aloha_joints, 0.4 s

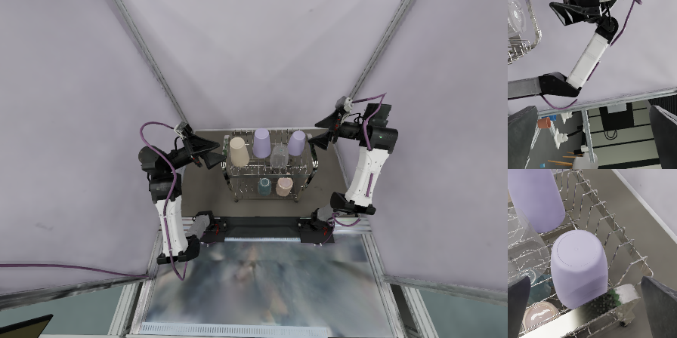R joints -13 88 132 -82 -71 -39, 280 -214 481, 45 87 -19, 89 -46 1, 91. L joints 6 52 86 -19 69 -95, 143 148 546, 45 -89 9, -18 0 98, 92. Camera -165 14 960, 50 3 -87, 1 -100 -3
[0.110, 0.899, 1.505, -0.330, 1.202, -1.663, 1.00, -0.223, 1.535, 2.298, -1.436, -1.240, -0.678, 0.99]

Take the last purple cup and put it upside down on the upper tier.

[0.110, 0.899, 1.505, -0.330, 1.202, -1.663, 1.00, -0.221, 1.549, 2.313, -1.460, -1.240, -0.691, 1.00]
